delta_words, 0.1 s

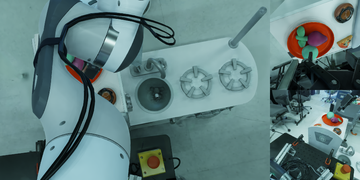R -134 842 241, -38 91 -15, -5 -18 -98, 80. Camera 967, 0 98 18, 100 0 0

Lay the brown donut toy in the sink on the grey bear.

R right 4 down 5 away 1 tipnear 1 ccw 2 tipleft 2 close 1
